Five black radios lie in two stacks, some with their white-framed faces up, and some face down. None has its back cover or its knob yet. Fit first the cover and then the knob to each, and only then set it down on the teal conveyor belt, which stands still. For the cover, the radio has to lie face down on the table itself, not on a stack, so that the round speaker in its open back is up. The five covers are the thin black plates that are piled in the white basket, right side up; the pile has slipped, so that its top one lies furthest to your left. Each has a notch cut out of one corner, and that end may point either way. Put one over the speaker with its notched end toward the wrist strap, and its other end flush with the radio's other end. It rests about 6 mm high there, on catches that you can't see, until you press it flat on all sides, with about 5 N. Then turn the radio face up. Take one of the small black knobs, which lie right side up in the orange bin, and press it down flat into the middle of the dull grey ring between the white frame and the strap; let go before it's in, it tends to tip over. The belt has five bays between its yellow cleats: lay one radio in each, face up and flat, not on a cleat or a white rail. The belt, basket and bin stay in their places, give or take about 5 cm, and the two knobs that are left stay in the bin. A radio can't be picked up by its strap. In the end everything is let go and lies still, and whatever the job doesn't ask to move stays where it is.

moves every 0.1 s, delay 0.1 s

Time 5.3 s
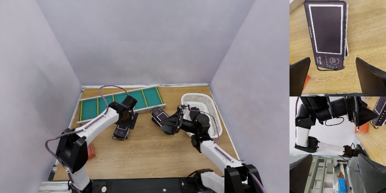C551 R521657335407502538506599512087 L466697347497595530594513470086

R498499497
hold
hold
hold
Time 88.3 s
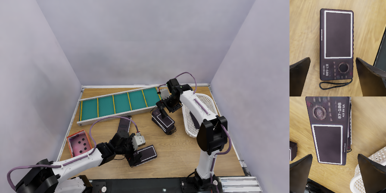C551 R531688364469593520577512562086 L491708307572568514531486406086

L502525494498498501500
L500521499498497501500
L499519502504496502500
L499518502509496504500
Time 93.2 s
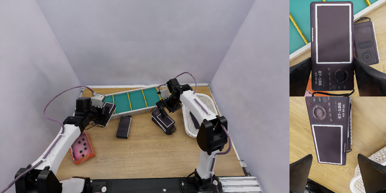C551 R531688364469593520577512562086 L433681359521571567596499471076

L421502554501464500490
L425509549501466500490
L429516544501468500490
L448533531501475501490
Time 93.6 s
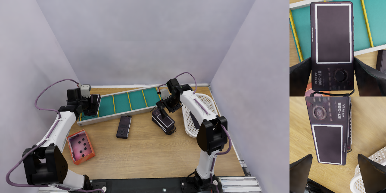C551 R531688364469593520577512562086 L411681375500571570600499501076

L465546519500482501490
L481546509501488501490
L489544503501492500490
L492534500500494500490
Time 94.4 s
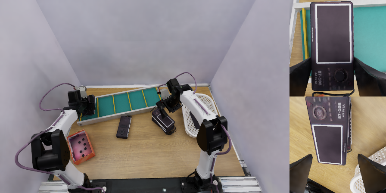C551 R531688364469593520577512562086 L401694382490570571599499516076

L494517496498495500490
L494516495497495500490
L496513496497496500490
L497507498
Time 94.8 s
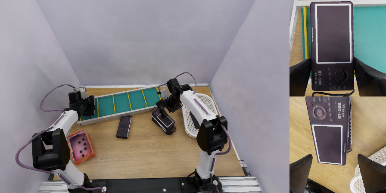C551 R531688364469593520577512562086 L400697382487570570598499519076

L499502499
hold
hold
hold
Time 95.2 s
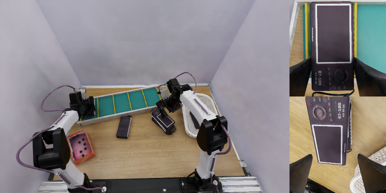C551 R531688364469593520577512562086 L399698381485571569598500521076

hold
L497505504501501500490
L494510509
L493512512
L492513511501501501490
L494506508
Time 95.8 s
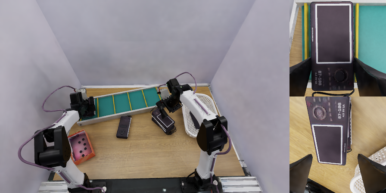C551 R531688364469593520577512562086 L398701383485571569598500521076

L496497508503502501490
L498493507503502501490
L498494505502502501490
L498495504
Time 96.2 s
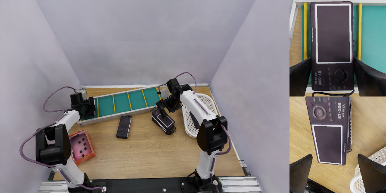C551 R531688364469593520577512562086 L398703384485570569598500522076

L499496504
L499496503
L499496503
L499504504
L500512504
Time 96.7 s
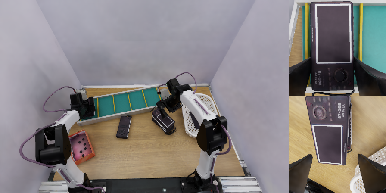C551 R531688364469593520577512562086 L397703384484570569598500522076

L500512503
L501510500
L501509497
L501510496
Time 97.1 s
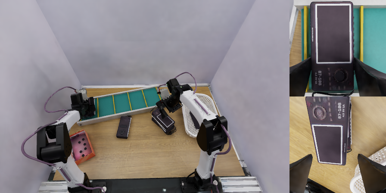C551 R531688364469593520577512562086 L397704386484569571598501521076

L502511495499500499514
L502511494498500499512
L502511494498500499510
L503516489495500498500
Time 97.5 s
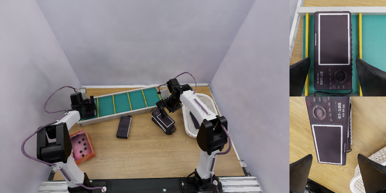C551 R531688364469593520577512562086 L396703388484565574598501521086

L504519485493500498500
L504521484492500498500
L504521484491500498500
L504504486492500498500
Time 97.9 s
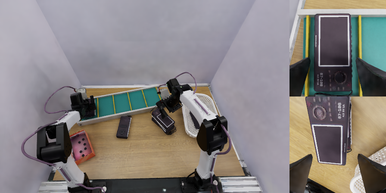C551 R531688364469593520577512562086 L396703388484565575598501521086

L503486490494500498500
L502469493496500499500
L501450499
L506427500505501497500
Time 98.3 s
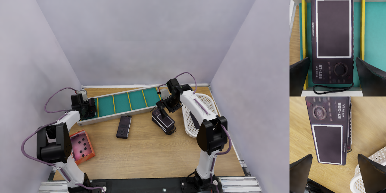C551 R531688364469593520577512562086 L397705384485572568598501521086

L512416496507501493500
L536426479512505477500
L558442464516507462500
L576462450516511450500
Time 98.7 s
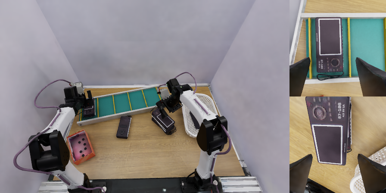C551 R531688364469593520577512562086 L401684383493565575598491518086

L585473447515514444500
L587471451514518443500
L585465452513521443500
L583459449509524445500
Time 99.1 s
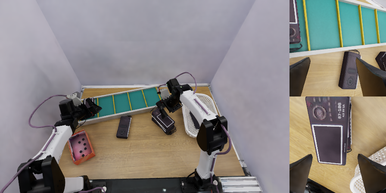C551 R531688364469593520577512562086 L424680365530551580583444505086

L582455445506528448500
L579455439501531452500
L578458433498535456500
L570461433495535462500
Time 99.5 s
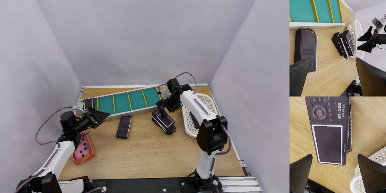C551 R531688364469593520577512562086 L447673348565525571546412489086

L561465435493534467500
L545469448494527475500
L533474460496521481500
L518479476499513488500
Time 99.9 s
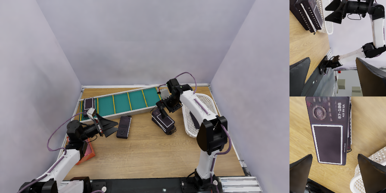C551 R531688364469593520577512562086 L464666331588505547512402487086

L510484486500507493500
L505490493500504496500
L504495496499502498500
L503497496
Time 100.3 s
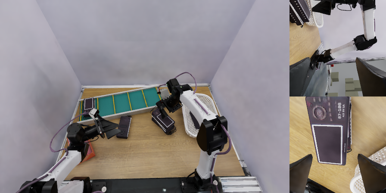C551 R531688364469593520577512562086 L467662327591498541504401486086

L503498497
L503498497
L502499498
hold
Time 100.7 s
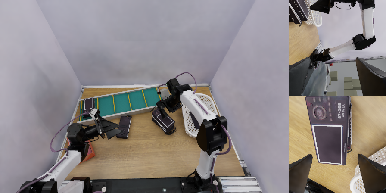C551 R531688364469593520577512562086 L468661326592498540503401487086

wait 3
R497506498
R494513496
R492519494
R490521492
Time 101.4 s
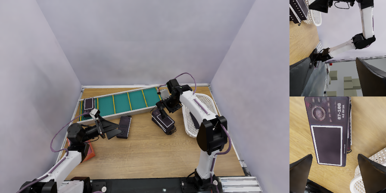C551 R531690364470593519577512562086 L468661326592498540503401487086

R488517494
R489513496503501500500
R492509499504502501500
R495506501504502501500
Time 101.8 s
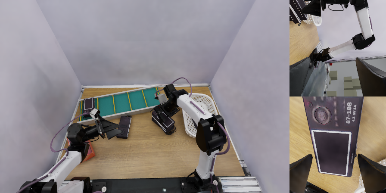C551 R529697361470594516576514563086 L468661326592498540503401487086

R498503502507502497500
R499501503510502492500
R499500502511501490500
R499496502512501491500
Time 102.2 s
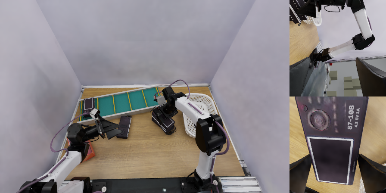C551 R528702360474595519577509564086 L468661326592498540503401487086

R501492504510502494500
R503490504508503497500
R502490504506503499500
R501490502505503500500
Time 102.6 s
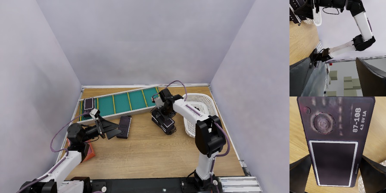C551 R528703361479595524576501565086 L468661326592498540503401487086

R501491500504502500475
R500491500504502500475
R499494500502501500482
R498496501502500501486
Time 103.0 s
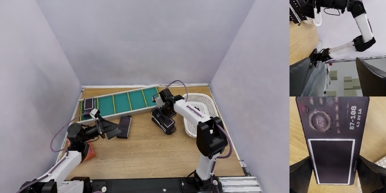C551 R528702361481594527577498563076 L468661326592498540503401487086

R498495503502500501485
R498496503502500501485
R498496503
R498496503
R499479502
R499462502
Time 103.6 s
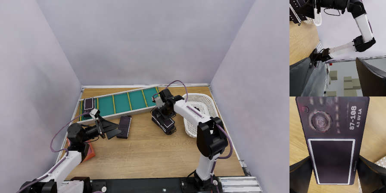C551 R528701361480594527578498563076 L468661326592498540503401487086

R490441498501505511490
R481426494502510522490
R470438484500516537490
R461454477497520547490
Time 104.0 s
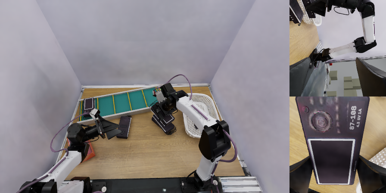C551 R525685362473590533581502559076 L468661326592498540503401487086

R454472474493520555490
R450482476490518560490
R445478479488512564490
R443467480488507567490
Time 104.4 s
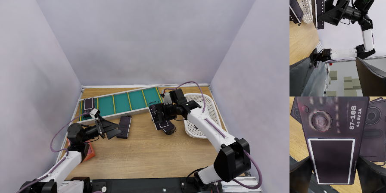C551 R517678350444574538582542539076 L468661326592498540503401487086

R444454474487498567490
R447445467486490567490
R455442460486482560490 L515493503498500504500
R462442455487476553490 L529485506497499508500
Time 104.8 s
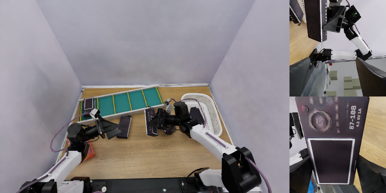C551 R506675342416541535549585520076 L468661326592498540503401488086

R470448455490474544490 L544483510497498511500
R477457458492475535490 L549483516499496513500
R487472471495481523490 L538500520498493511500
R494483483499487514490 L527514522496492508500
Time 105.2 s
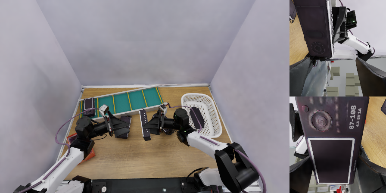C551 R498663332402508518511599513076 L482655325594505535510401487086

R499489493502493508490 L512516520497492505500
R499496498502495504490 L504507516500494503500
R499504500500497502490 L502497510502496501500
R499507502 L502495506503498501500
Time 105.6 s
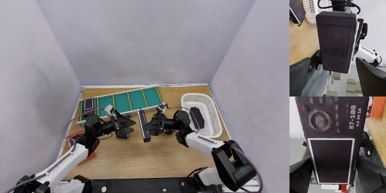C551 R497658328401499511501599514076 L487660329591512539516401494086

R499507503 L502494505503499501500
R500505502 L502494504
L502494504
L502494503
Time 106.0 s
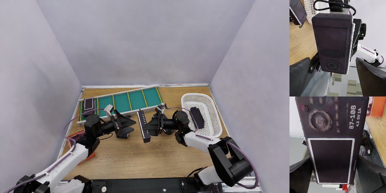C551 R497660329400499509500599513076 L487660329591513540517402493086

L502496502
R500502501 L501498501
R500502501
hold
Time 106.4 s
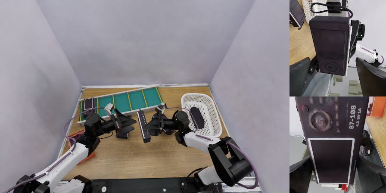C551 R497659329400498509499599513076 L487659330591512541517402491086

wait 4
L506503502499502499500
L512505505499503499500
L517507507499504498500
L519504507500505497500
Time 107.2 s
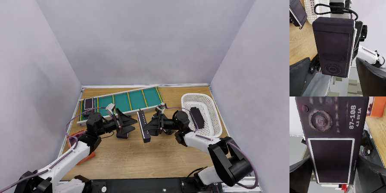C551 R497659329400498509499599513076 L489662331591514539518402494086

L518499507501504496500
L517496507502504496500
R499499498 L516495504502503496500
R498498497 L515495501501503497500
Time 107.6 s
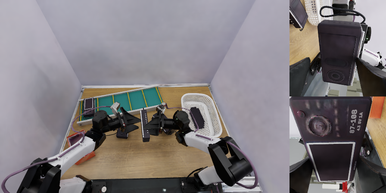C551 R498660330401499511500599512076 L493664334592514536517402494086

R497498494502497500490 L513495498500502497500
R497498494502497500490 L511495496500502497500
R497498494502497500490 L513494495502503492500
R497498494502497500490 L515493495503504488500
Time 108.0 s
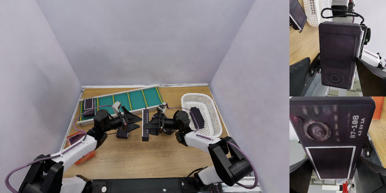C551 R498660331401499512501599512076 L494664336592513536516402494086

R497498494502497500490 L515493495503504486500
R497498494502497500490 L513494493503504485500
R499498497 L505494493502502489500
R502497503 L499494495502500492500
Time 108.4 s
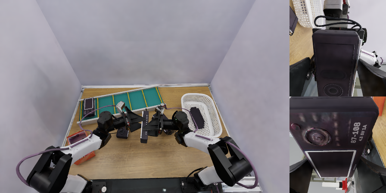C551 R497660328400499508500599512076 L499664336594504533507401491086

R502497504 L498495494501500495500
R502497504 L498498493500501496500
R502497503 L498501493499501497500
R501497503 L498503493498501498500
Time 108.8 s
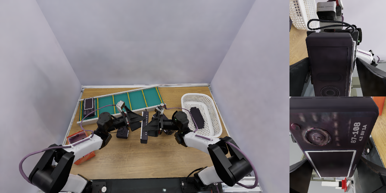C551 R497661328400499508500599513076 L500661336594499533503401488086

R501497502 L498503494
R501497502 L499501496
R501497502 L500499498
R501497502
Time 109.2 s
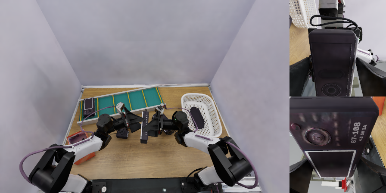C551 R497661328400499508500599513076 L499662335594498533501401490086

R501497502
R500497501
R500497501
R500497500
R500497500
R500497500
R500497500
R500498500
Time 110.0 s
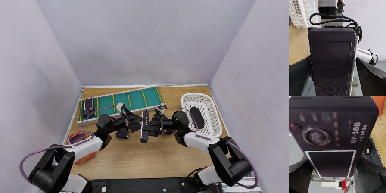C551 R497660328400499508500599513076 L499662335594498533501401490086

hold
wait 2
L503500498
L506499497
L509499496
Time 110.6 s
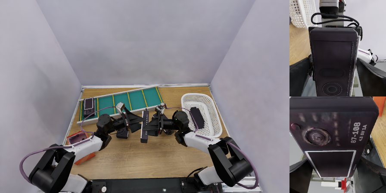C551 R497660328400499508500599513076 L500662334595498533501401490086

L509500496
L505500500
L502500503
L500500504500497500500
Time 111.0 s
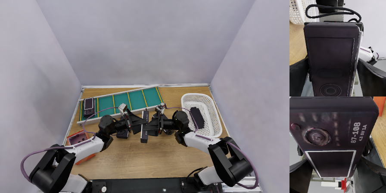C551 R497660328400499508500599513076 L502662332595497530501401490086

L499500504
L499500504
L499500503
L499500503
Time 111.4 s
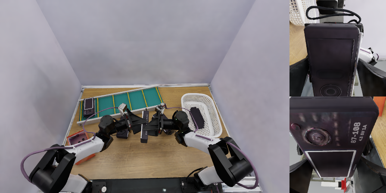C551 R497660328400499508500599513076 L502662332595497531501401490086

hold
hold
hold
hold
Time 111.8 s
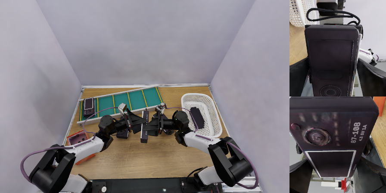C551 R497660328400499508500599513076 L502662333594497533501401490086

hold
L500501500500500500475
L500501500500500500475
L500501500500500500482
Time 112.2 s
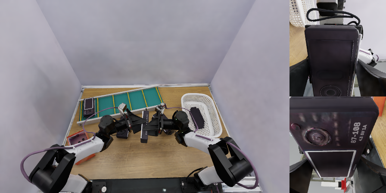C551 R497660328400499508500599513076 L502662333594497533501401490078

L500500500500500500486
L500500500500500500486
L500500500500500500486
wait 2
R500500500499500500514
R500500500499500500511
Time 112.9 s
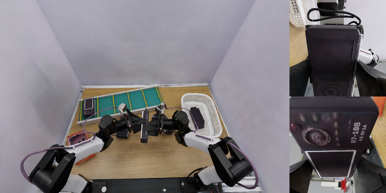C551 R497660328400499508500599514076 L502662333594498533501401490076

R500500500499500500510
R500502500 L500497500
R500503500 L500497500
R500502500 L500497500
R500503500 L500497500
R519503498 L500497500
R538503496 L500497500
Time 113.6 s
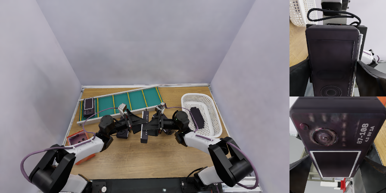C551 R497659328400498508499599515086 L502663333594499533502400491076

R563507504500506496500 L500498500
R576512508502509492500
R573521526503518485500 L502511497495496509490
R564535540500525478500 L504523494489493519490
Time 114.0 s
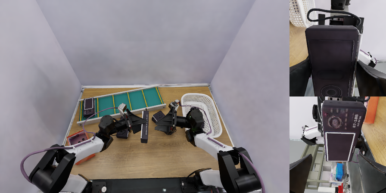C551 R517656335403499523504598520086 L502663333594499533502400490076

R559543550497527471486 L505539488483488534490
R561548555496529466486 L505547484480485545490
R568553551493526457490 L499552483483486554490
R574560547488523450500 L491559482486487561490
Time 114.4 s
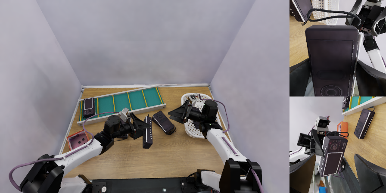C551 R537657352417517552533592522073 L506672328587530539530405506076

R579565538481515444500 L478565478491490566490
R584567527476508440500 L470568475494494570490
R587567514469497438500 L463568474499499571490
R589566502463490439500 L458562474502503570490
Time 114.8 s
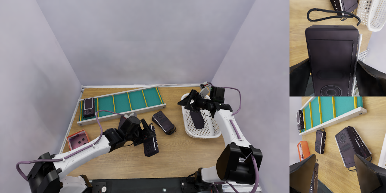C551 R559665372448555566576565506073 L506687321555574538576436514076

R586563491458482442500 L457558479505505561490
R584559480454478445500 L459555484506505552490
R565566471459480458500 L465548494505502536490
R547571466465483469500 L473540501504500523490
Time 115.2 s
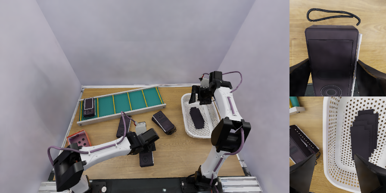C551 R582678383485588545599516503073 L499706312512592537599484506076

R525577463473488483500 L481528505504499513490
R512578472481491491500 L485525504504499509490
R505571482486494496500 L487519503503500507490
R502560490491495497500 L488514503502500507490
